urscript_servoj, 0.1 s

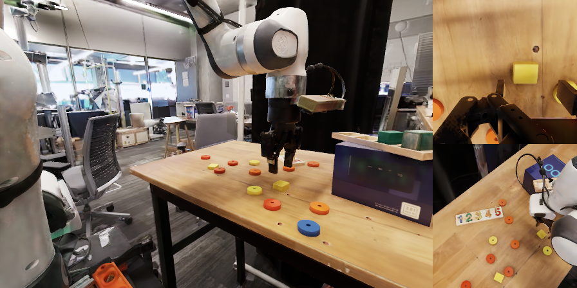R joints 12 5 -14 -134 2 138 -95, 510 -23 57, 0 0 -100, -100 -1 0, 59. Camera 62 -304 232, 63 75 -21, 76 -65 -3
servoj([0.2008, 0.0814, -0.2484, -2.3398, 0.0434, 2.4144, -1.6575])
rq_move(72)

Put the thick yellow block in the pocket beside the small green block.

servoj([0.1997, 0.1105, -0.2476, -2.3421, 0.0526, 2.4415, -1.6646])
